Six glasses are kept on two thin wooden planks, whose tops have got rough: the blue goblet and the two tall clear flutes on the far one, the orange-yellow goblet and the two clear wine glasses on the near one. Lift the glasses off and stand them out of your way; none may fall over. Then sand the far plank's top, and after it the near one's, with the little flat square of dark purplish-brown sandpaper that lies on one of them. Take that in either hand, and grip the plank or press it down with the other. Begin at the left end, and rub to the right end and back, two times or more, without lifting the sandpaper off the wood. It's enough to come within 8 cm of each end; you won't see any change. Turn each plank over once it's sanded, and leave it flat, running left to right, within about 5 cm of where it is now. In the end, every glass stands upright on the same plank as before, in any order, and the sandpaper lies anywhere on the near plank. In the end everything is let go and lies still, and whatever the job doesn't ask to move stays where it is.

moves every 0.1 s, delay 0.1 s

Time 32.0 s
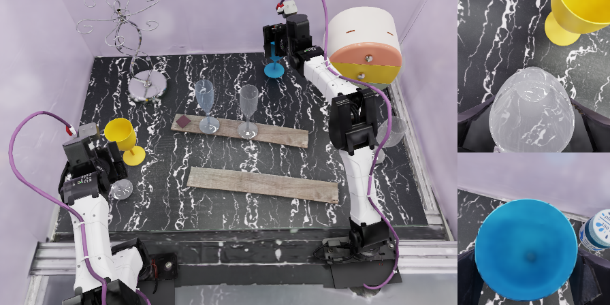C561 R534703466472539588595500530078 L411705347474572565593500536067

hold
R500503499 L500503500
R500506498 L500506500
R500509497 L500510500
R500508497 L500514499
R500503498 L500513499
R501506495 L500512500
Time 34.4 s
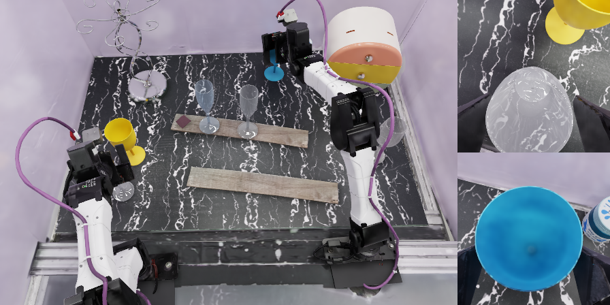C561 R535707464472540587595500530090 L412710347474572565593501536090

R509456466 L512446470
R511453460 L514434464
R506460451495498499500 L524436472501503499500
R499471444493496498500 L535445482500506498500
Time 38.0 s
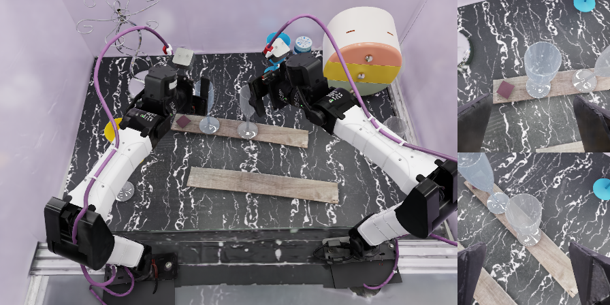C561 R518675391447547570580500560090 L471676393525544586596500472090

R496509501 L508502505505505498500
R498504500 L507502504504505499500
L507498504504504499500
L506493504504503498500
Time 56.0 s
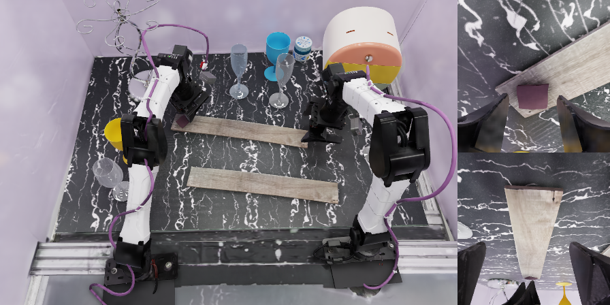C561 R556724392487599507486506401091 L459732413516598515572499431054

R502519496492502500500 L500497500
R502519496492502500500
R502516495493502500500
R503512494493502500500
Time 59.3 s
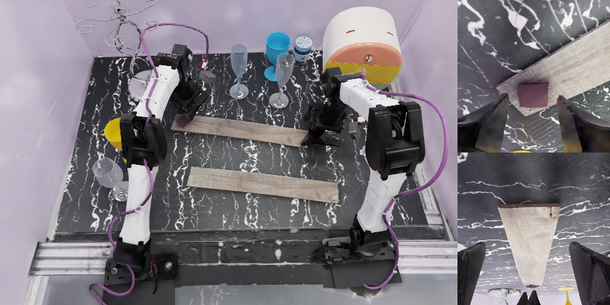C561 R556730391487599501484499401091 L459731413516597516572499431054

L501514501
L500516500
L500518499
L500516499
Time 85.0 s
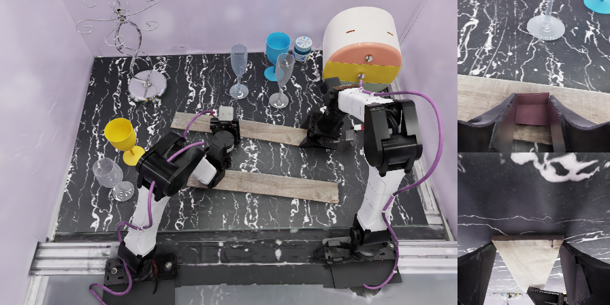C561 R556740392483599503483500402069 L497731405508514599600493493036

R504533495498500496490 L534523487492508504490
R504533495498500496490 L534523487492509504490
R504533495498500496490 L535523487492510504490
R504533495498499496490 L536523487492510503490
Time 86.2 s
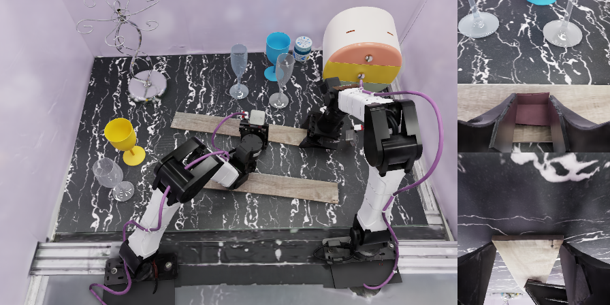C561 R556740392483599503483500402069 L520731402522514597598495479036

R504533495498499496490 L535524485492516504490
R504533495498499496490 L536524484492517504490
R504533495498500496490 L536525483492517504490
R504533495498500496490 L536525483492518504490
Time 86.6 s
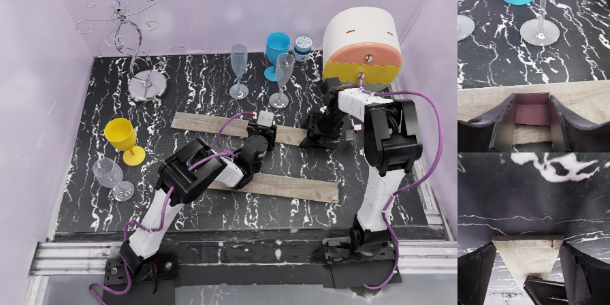C561 R556740392483599503483500402069 L527731400530514594595495470036

R504533495498499496490 L536526482492519504490
R504533495498499496490 L537526482492520504490
R504533495498500496490 L536528481492520504490
R504533495498500496490 L535530480491520505490
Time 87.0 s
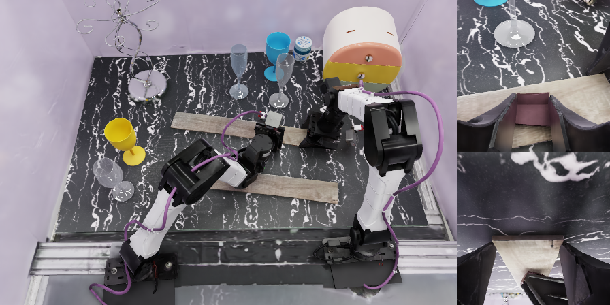C561 R556740392483599503483500402069 L536731399542514590591495458036

R504533495498500496490 L533533480490519505490
R504533495498499496490 L526533481490516506490
R504533495498499496490 L523535481489515506490
R504533495498500496490 L519537481489513507490
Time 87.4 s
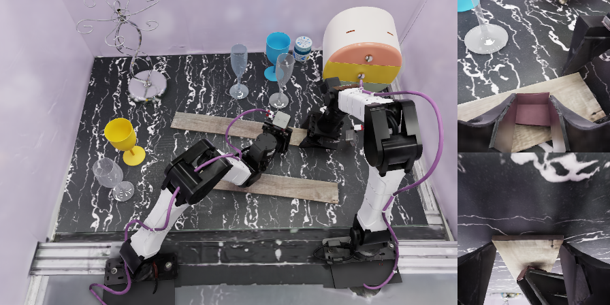C561 R556740392483599503483500402069 L542731398551514585586495450036

R504533495498500496490 L519539481489513507490
R504533495498500496490 L517540480489512508490
R504533495498499496490 L516541480489512508490
R504533495498500496490 L515542480489512508490
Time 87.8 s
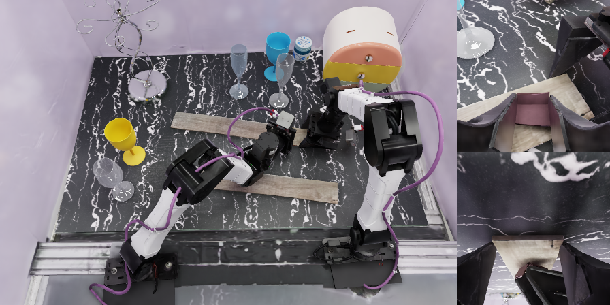C561 R556740392483599503483500402069 L545731397555514582584494445036

R504533495498500496490 L515543479489512508490
R504533495498499496490 L513543480489511509490
R504533495498500496490 L510543481489510509490
R504533495498500496490 L508543481489509509490
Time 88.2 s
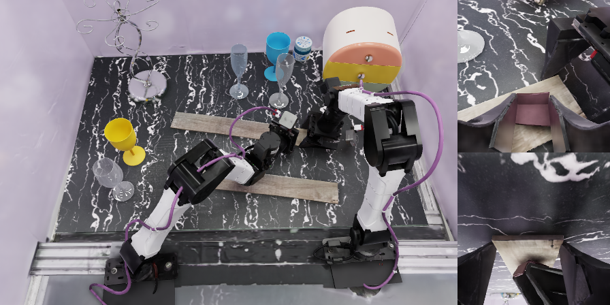C561 R556740392483599503483500402069 L548731397559514580581494442036

R504533495498500496490 L506543481489508509490
R504533495498499496490 L505543482489508509490
R504533495498499496490 L505543482489508509490
R504533495498500496490 L505543481489508509490
R504533495498500496490 L505543481489508509490
R504533495498499496490 L505543481489508509490
R504533495498500496490 L501540484491506510490
R504533495498500496490 L496537486493505512490
R504533495498500496490 L490532489497503514490
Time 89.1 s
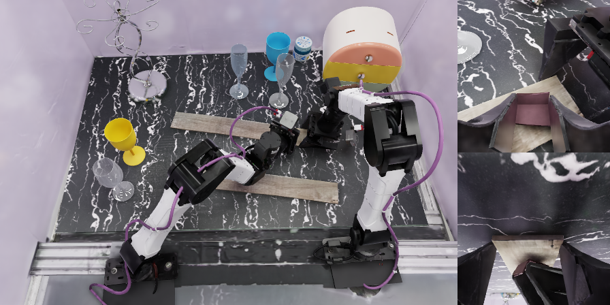C561 R556740392483599503483500402069 L548731397559514580581494441036

R504533495498499496490 L483528493500501516490
R504533495498500496490 L475525496502498517490
R504533495498500496490 L468521500504496517490
R504533495498500496490 L462520503502494515490
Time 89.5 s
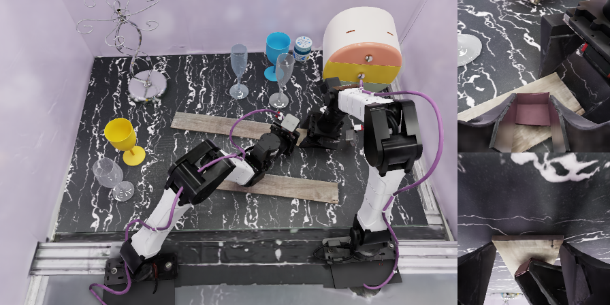C561 R556740392483599503483500402069 L547731395560512579579501439036

R504533495498500496490 L457518506500493514490
R504533495498500496490 L454519507498492513490
R504533495498499496490 L450520510497492512490
R504533495498499496490 L447520513497491511490
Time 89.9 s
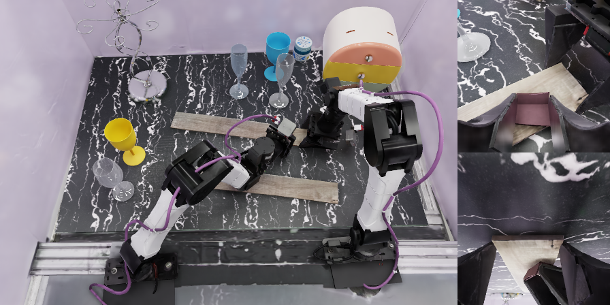C561 R556740392483599503483500402069 L543731394560512579579506439036

R504533495498500496490 L445520515496490510490
R504533495498500496490 L444520516496490510490
R504533495498500496490 L444519516496490510490
R504533495498500496490 L443519516496489510490
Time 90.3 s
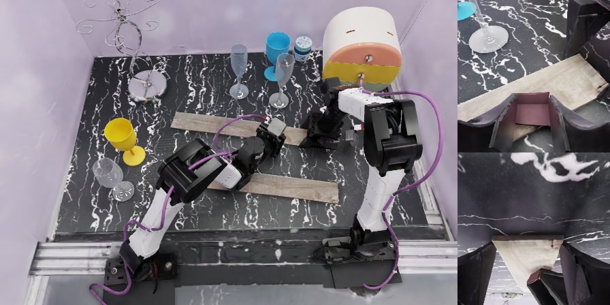C561 R556740392483599503483500402069 L534731395558512581581507441036

R504533495498500496490 L443519515496489510490
R504533495498500496490 L443518515496489509490
R504533495498499496490 L443518514496489509490
R504533495498500496490 L443518515495488509490
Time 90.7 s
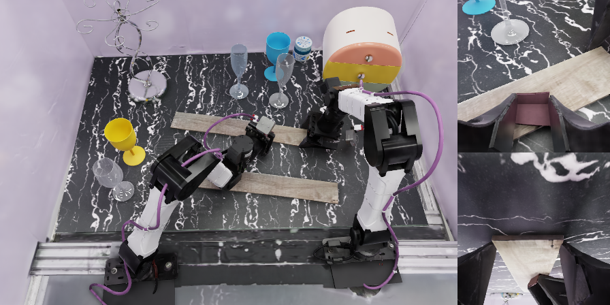C561 R556740392483599503483500402069 L527731397555512582582507444036

R504533495498500496490 L444517514495488509490
R504533495498500496490 L444517514495487509490
R504533495498500496490 L443517513495486509490
R504533495498500496490 L443517513495486508490
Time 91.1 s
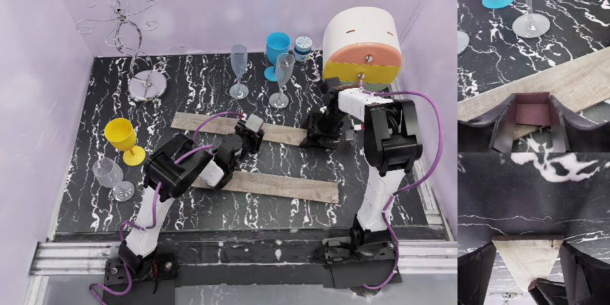C561 R556740392483599503483500402069 L517731399552513585585507447036

R504533495498500496490 L442517513496486508490
R504533495498499496490 L442517513496487508490
R504533495498499496490 L441516512496487509490
R504533495498500496490 L442516512495487509490
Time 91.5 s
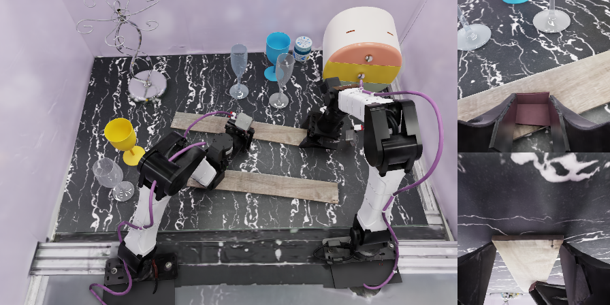C561 R556740392483599503483500402069 L509731400548512587587507451036

R504533495498500496490 L442516511495488509490
R504533495498500496490 L444516511495488508490
R504533495498500496490 L444516510495489508490
R504533495498499496490 L445516509495489507490
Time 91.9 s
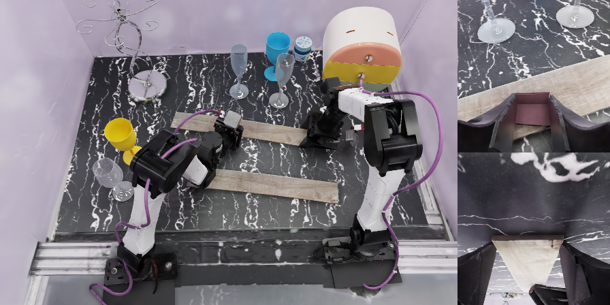C561 R556740392483599503483500402069 L500731402544513589589507455036

R504533495498500496490 L445516508494488507490
R504533495498500496490 L446515508494487507490
R504533495498499496490 L446515508494487507490
R504533495498500496490 L445515508494486507490
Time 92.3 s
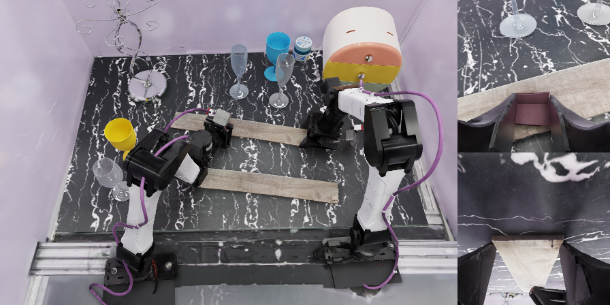C561 R556740392483599503483500402069 L492731404540513591591507459035

R504533495498500496490 L444515507494485506490
R504533495498499496490 L444516507494483506490
R504533495498499496490 L443516506494482507490
R504533495498500496490 L443516506494480507490
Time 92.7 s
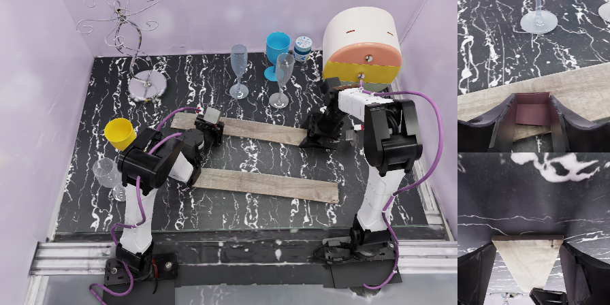C561 R556740392483599503483500402069 L484731406535513593593506464035

R504533495498500496490 L440516506493479507490
R504533495498500496490 L439517506493478507490
R504533495498500496490 L437518506492477508490
R504533495498500496490 L437518505492477508490
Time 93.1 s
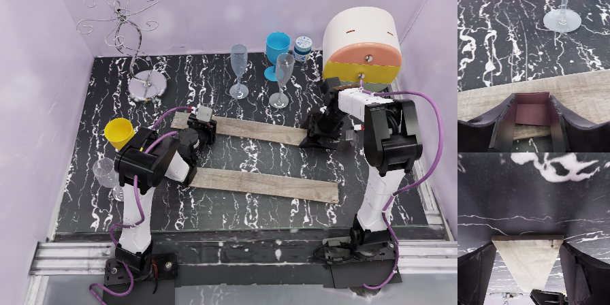C561 R556740392483599503483500402069 L478731407527513595596506472036

R504533495498500496490 L437520504492477508490
R504533495498500496490 L437522503491478508490
R504533495498500496490 L438525501490479509490
R504533495498499496490 L445525499490481509490
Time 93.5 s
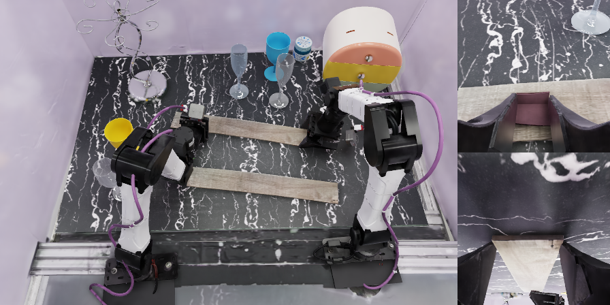C561 R556740392483599503483500402069 L469731410516513598598506483036

R504533495498500496490 L448527497489483510490
R504533495498500496490 L450529496488484510490
R504533495498500496490 L449530495488484510490
R504533495498500496490 L449530495488484509490
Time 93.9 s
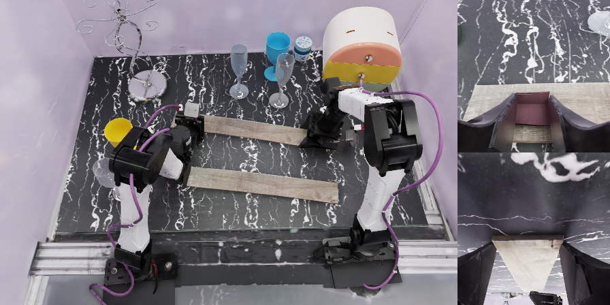C561 R556740392483599503483500402069 L465731411511513599599507488036

R504533495498499496490 L454530494488485509490
R504533495498500496490 L456531493487486509490
R504533495498500496490 L456533492487486509490
R504533495498500496490 L454534492486486509490
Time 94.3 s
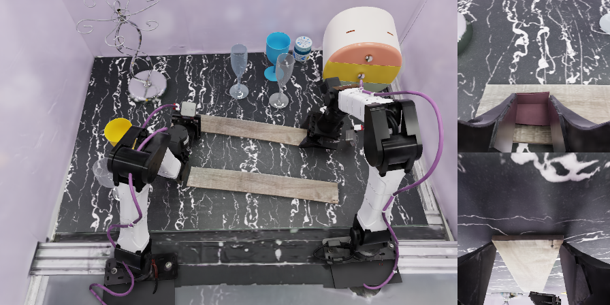C561 R556740392483599503483500402069 L463731411509513599599507490035

R504533495498500496490 L453534492486485509490
R504533495498500496490 L455534492486486509490
R504533495498500496490 L458534491486487509490
R504533495498500496490 L459534491486487509490
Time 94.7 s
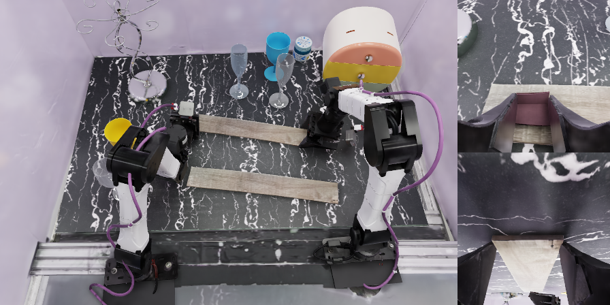C561 R556740392483599503483500402069 L461731412507513599599507492035

R504533495498500496490 L459534491486487509490
R504533495498500496490 L460534491486487509490
R504533495498500496490 L460534491486487509490
R504533495498500496490 L460534491486487509490
R504533495498500496490 L460534491486487509490
R504531495498500496490 L462529492487488509490
R504529495498500497490 L465523492488489508490
R503524496499500497490 L471510494489491507490
R502518497 L477496495491493505490
R502517497499500498490 L480492496493494505490
R502513498 L488481495496496503490
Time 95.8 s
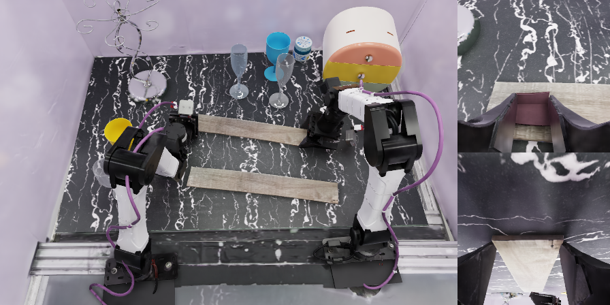C561 R556740392483599503483500402069 L459731411506519598599509493036

R501509499499500499490 L497467495501498500490
R501505500 L504454494504499498490
R501505500 L504454497507499498490
R500504500 L507462486506496497490
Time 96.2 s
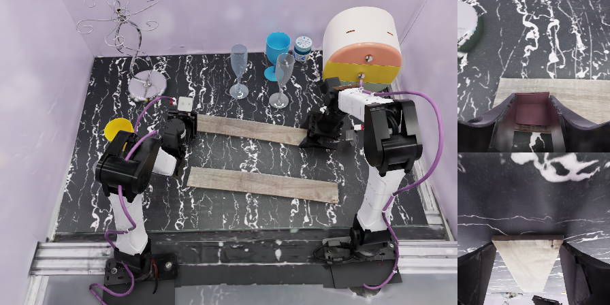C561 R556740392483599503483500402069 L460727409506521597599509492036

R500502501 L507475472504493497490
R500501501500500500490 L506483460501490497490
L502480469503490496490
R500501501501500500523 L499475472504487496490
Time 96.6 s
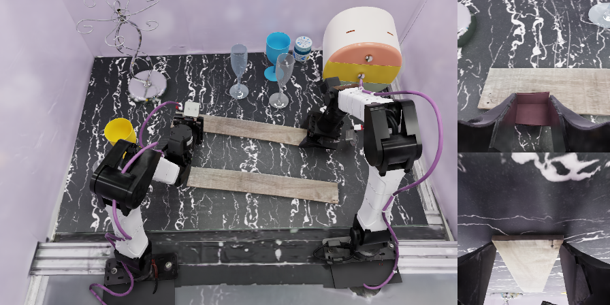C561 R556740392483599503483500402069 L467724398506523597599509491036

R500501501501500500523 L497477471504485495490
R500501501500500500521 L498482462503484496490
R500501502 L498483468503487496490
R500501502 L496484468503486496490
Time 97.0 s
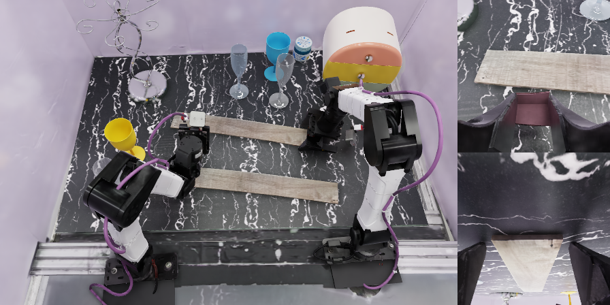C561 R556740392483599502483500401090 L471721388501523597600508497036

R500501502 L494485467502484496490
L495487461502483496490
L496487467502486496490
R500498501 L494489467502485496490
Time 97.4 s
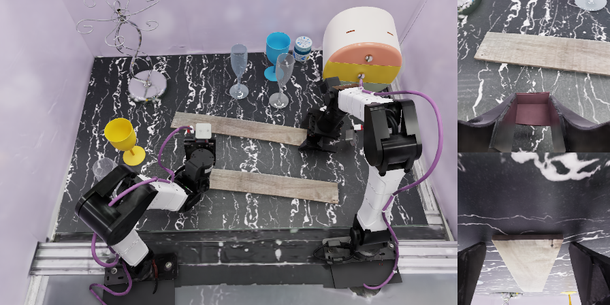C561 R556740392483599503483500401090 L475720378495523597600507503036

R500495500 L491493466501483496490
R500491500 L494494459500482496490
R500491500 L493494467501485497490
R500476499501499499500 L489506474501485498490
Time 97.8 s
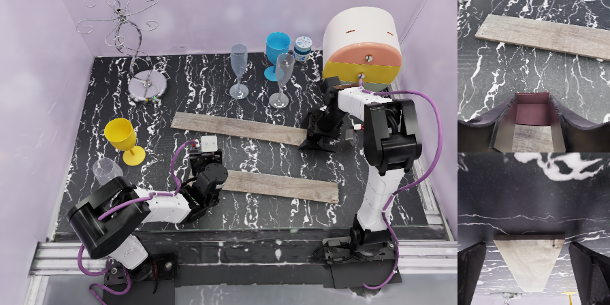C561 R556740392483599503483500402090 L479719365490526596599505509036

R500462498501498499500 L487517481502485498490
R500462498 L487515488502487498490
R501459495503491496500 L489516492502490499490
R502458490505484493500 L487511499504491499490
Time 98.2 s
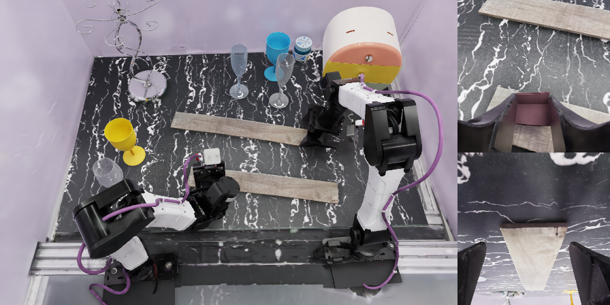C561 R556735393485599502483499401090 L479725360484527595599504516036

R503459487507478491500 L487505501504492499490
R502460487508474490500 L488501502504493499490
R502465486508472489500 L491492504505494497490
R503469487508471488500 L492489504506494496490
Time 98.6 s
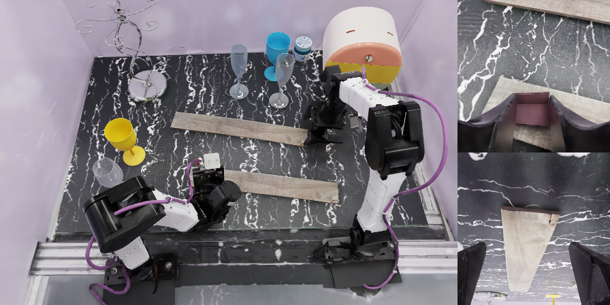C561 R558729391493600504501504400090 L478729359482528594598506517036

R504472487509471487500 L492490504506494497490
R505472488509471487500 L492490504505494497490
R505472489510471487500 L493491504505494498490
R506474489509471487500 L495493503503496498490
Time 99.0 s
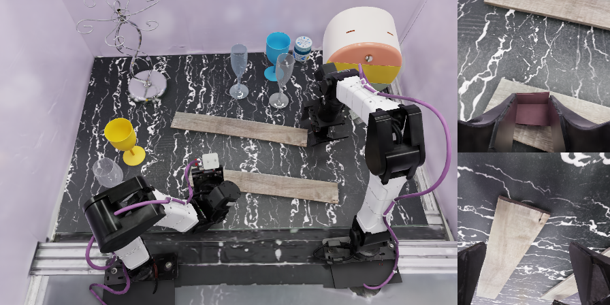C561 R559726389503600509526508404090 L477728359479526594598504520036

R506477488509471487500 L498494502502498498490
R507480487508471487500 L499497501
R507482486508471487500 L500497501
R507482487508471486500
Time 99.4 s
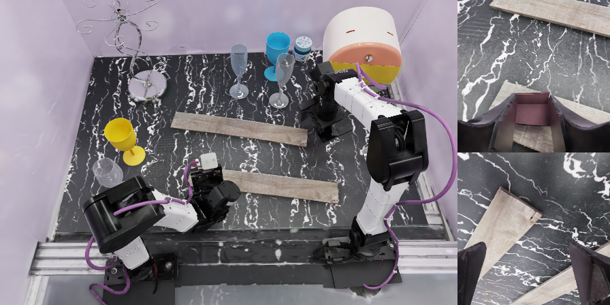C561 R560723386511598515549508413090 L476727360478524595597502522036

R507481490509471486500
R507481492510471487500
R507481493510472487500
R507481493510472487500
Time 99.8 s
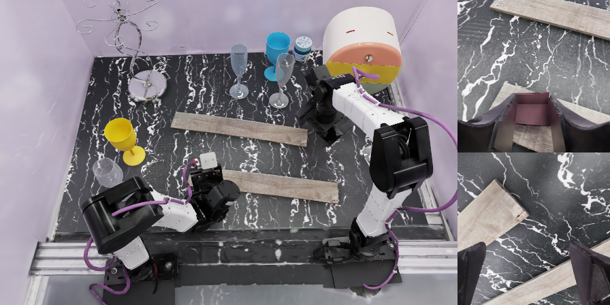C561 R561721383517596522567506426090 L476726360478524595597502522036

R505483496509478490500
R505483496509479490500
R506483496509479490500
R505485496508482492500
